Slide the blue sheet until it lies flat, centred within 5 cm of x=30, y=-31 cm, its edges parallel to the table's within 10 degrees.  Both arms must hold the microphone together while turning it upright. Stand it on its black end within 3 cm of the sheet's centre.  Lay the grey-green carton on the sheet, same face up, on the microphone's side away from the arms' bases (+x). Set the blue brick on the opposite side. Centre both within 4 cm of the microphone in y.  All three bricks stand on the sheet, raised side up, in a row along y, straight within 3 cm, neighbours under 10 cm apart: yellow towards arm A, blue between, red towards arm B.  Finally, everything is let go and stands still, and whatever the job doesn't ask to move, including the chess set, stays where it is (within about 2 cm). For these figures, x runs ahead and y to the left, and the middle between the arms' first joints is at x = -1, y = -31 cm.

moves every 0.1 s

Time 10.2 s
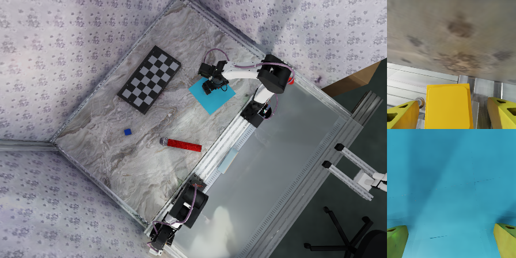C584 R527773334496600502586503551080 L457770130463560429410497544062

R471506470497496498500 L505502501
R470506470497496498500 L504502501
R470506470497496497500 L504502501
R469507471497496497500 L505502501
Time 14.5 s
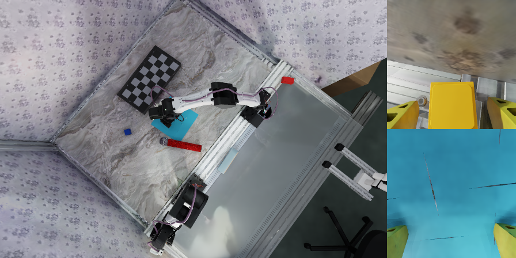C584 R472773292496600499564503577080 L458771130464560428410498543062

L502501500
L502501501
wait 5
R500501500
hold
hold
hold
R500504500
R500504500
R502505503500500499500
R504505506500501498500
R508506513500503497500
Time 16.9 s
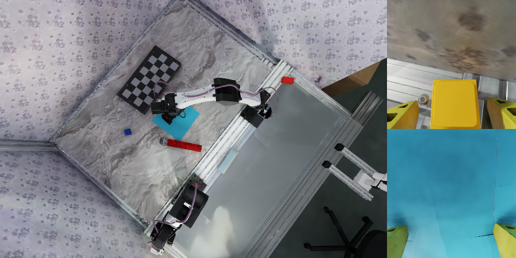C584 R473773296494600495567508574080 L459771130465560428409498542062

R516507522503506494500
R516507523503506494500
R516507522503506494500
R515507520503505494500
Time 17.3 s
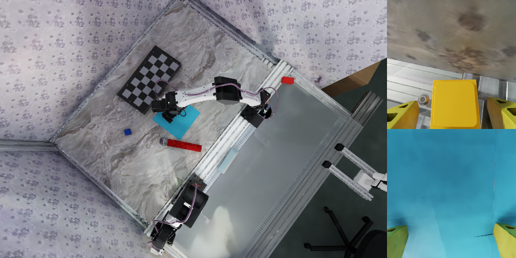C584 R474773297494600495568508572080 L459771130465560428409498542062

R514507518503504495500
R514506517503504495500
R513506517503504494500
R500500500500500500500
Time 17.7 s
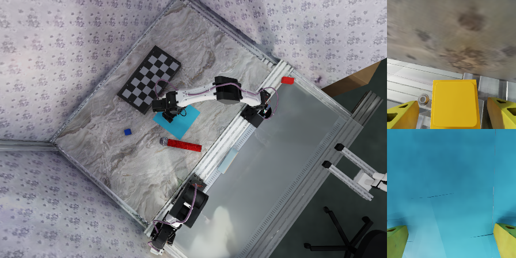C584 R474773298494600495569508572080 L459771130465560428409498542062

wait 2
R500500503
R500500503
R500500503
R500500503
R500500503
R500500503
R500500503
R500500502
hold
L500500500500500500460
L500500500500500500460
L500500500500500500460
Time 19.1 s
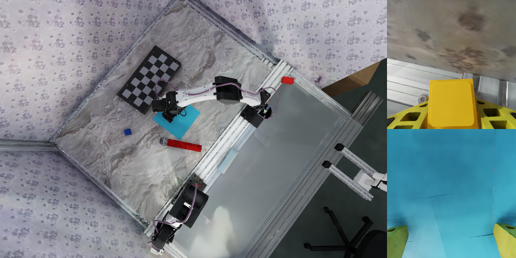C584 R474773298494600495569508572080 L459771130465560428409498542030

L500500500500500500471
L500500500500500500471
L500500500500500500471
R500492501
R500484501
R502469499500499500495
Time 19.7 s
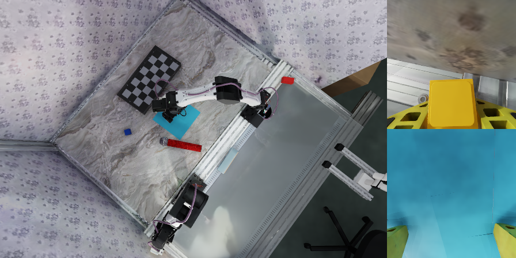C584 R474772298494600495569508572079 L459771130465560428409498542030

R505454497500497500495
R522451483501486502500 L501495503
R540451469501475504500 L502489505
R558456454502463506500 L505472514501501500490
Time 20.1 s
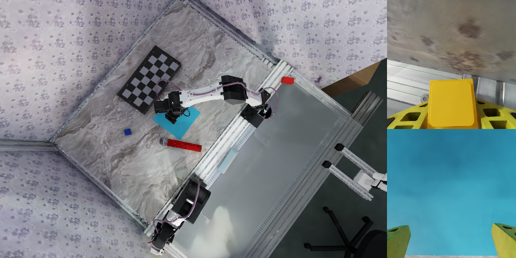C584 R482764293495600495559507580076 L459768131464558427409498542030

R562463446502454509500 L508460522503502499490
R553473449501454511500 L506447534508505498490
R543479456500456512500 L503441543513508497490
R538481458499458513500 L493458554520511494490
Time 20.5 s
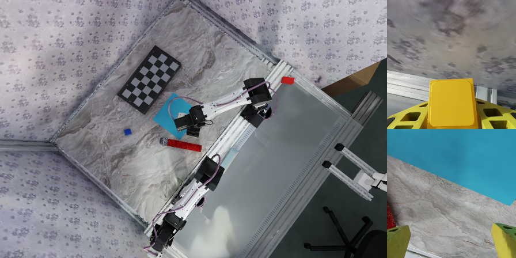C584 R504757277495600493518508598076 L457745137458552426412495547030

R539481457499457513500 L484477561523512492490
R542480454498456513500 L469500568524513489490
R542480453498456514500 L463509567521511488490
R543481453498457514500 L466508566516507488490
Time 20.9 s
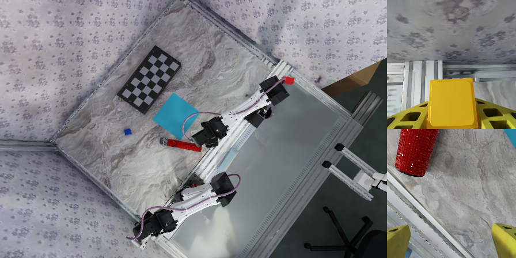C584 R521754263492599488472509596076 L443741161447569451426490566030

R544482454497458513500 L474503563511503490490
R544482454497458513500 L484496564506501493490
R544482454497458513500 L490495565503501493490
R541482457496464513500 L498494566501501494490
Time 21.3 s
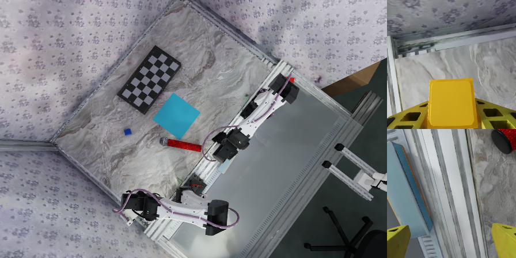C584 R537752250493598483437509577076 L436743183448578464435491575030

R537483461496471512500 L503495565499501494490
R524485472497482510500 L511496564496502495490
R514486479497491509500 L515496563494503496490
R502487487496497508500 L520495561493504498490
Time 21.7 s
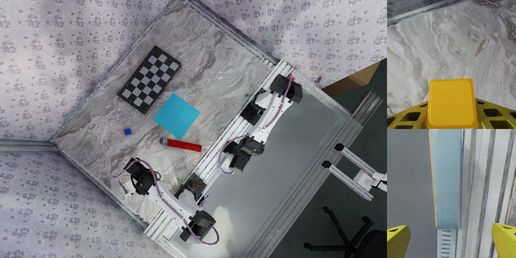C584 R551751240493598481418506557076 L437743213447581473447494585030

R495487491496499507500 L524495559491504499490
R492487493496501506500 L530495556490506502490
R492487493495501506500 L533495555489507503490
R492487493495501506500 L537495551489508506490
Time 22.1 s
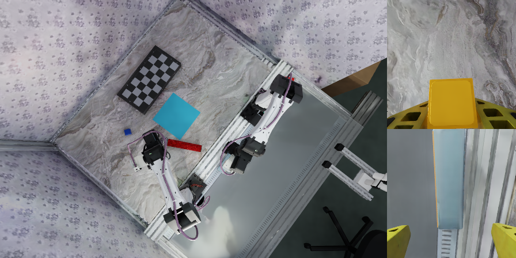C584 R551751240493598481418505557076 L447743238443579478461497592030

R492487493495501506500 L538494549489509508490
R492487493495501506500 L541494546489511510490
R492487493495501506500 L543493545489512512490
R493487493496501505500 L545496545491514514490
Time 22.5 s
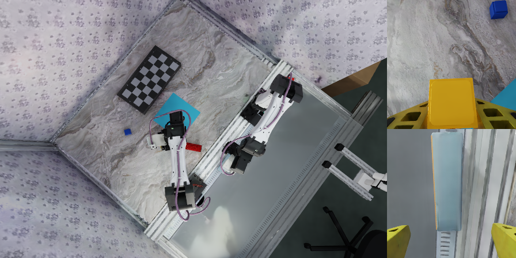C584 R550751240491598480418504557076 L460743256435575486475497597030

R495488494496501504500 L545498545492516516490
R497491495497500502500 L539511538493515516490
R499493496 L532523533494514516490
R499494496 L518540520494510514490
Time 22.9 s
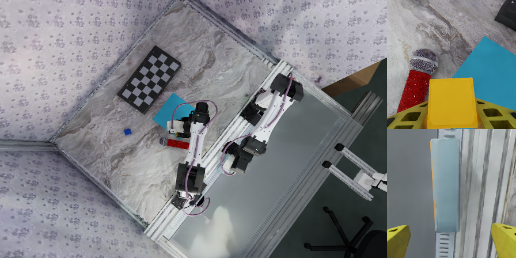C584 R549749239489597479418503557076 L478749273424565500497497600030

R499494496 L509551516497508512490
R499494496 L500551508498504509490
R499494496 L496548502497502507490
R499494496 L495535501497501505490
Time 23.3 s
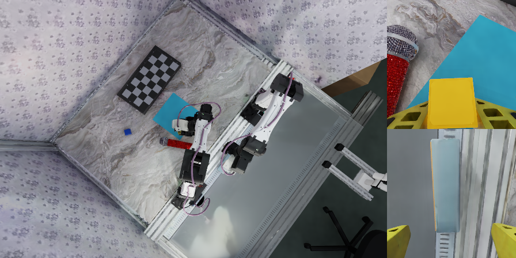C584 R549749239489597478418503557076 L480764277421562503501496600030

R499494496 L495525499497501505490
R499496497 L495516496496501505490
R500498498 L494512494495501505490
L494509492493501505490
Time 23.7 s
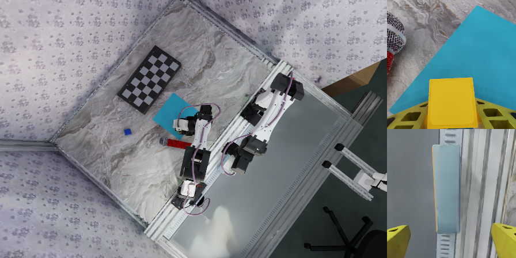C584 R549748238488597477418504557076 L480768278422562505501493600030

L494508491492501505490
L494507490492501506490
L494507490492501506490
L493506489491501506490
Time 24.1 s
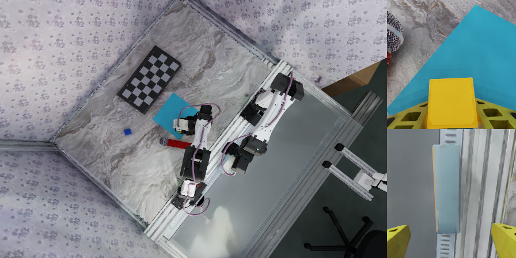C584 R549748238488597477418504557076 L480768279422562506501492600030

L494506489491501505490
L494506488491501505490
L494506488491501505490
L494506489491501505490
L494506489491501505490
L494506489491501505490
L494506489491501505490
L494506489491501505490
L494505489492501505490
